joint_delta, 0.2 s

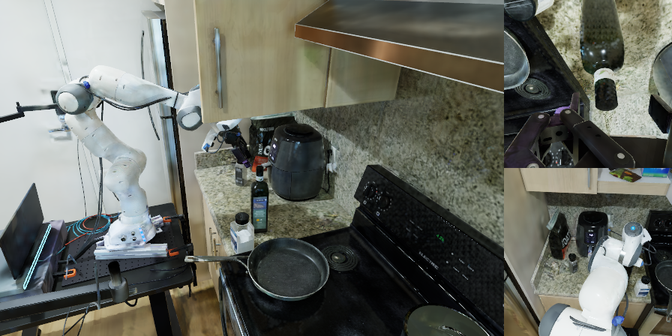R joints -22 -33 0 -146 1 145 -2, 460 -187 332, 47 -18 -86, 37 93 1, 74. Camera 75 -1266 920, 30 83 -47, 94 -35 0

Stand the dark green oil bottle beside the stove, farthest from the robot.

R501565498496501563498482
